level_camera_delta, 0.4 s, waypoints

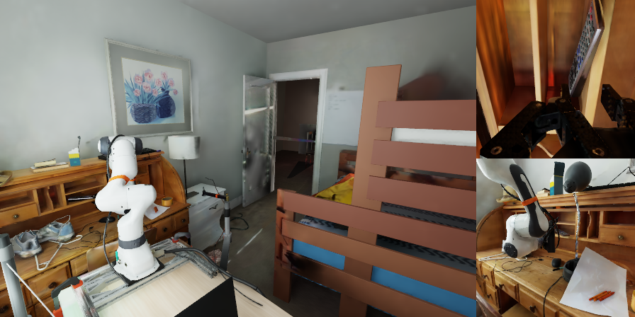R -1012 620 1506, -91 -2 41, -2 100 1, 40. Camera 971, 0 21 98, 100 0 0

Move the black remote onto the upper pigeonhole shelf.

R500512502499502498499
